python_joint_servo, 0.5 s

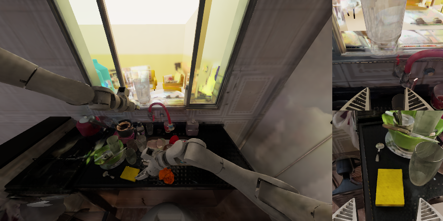R joints -30 -28 -56 -131 19 -70 20, 337 181 140, 14 66 -73, 98 -21 0, 89. L joints -102 47 175 -132 -132 -15 31, 640 254 384, 78 -4 -62, -5 -100 1, 49. Base. Camera 60 26 743, 84 0 -55, 0 -100 0
right.servo_j([-0.530, -0.494, -0.985, -2.286, 0.335, -1.222, 0.346])
right.gripper.move(0.089)
left.servo_j([-1.788, 0.813, 3.061, -2.302, -2.310, -0.260, 0.539])
left.gripper.move(0.049)
base.move(0.000, 0.000, 0.000)

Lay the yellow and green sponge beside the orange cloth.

right.servo_j([-0.536, -0.510, -0.975, -2.317, 0.344, -1.243, 0.348])
right.gripper.move(0.090)
left.gripper.move(0.050)
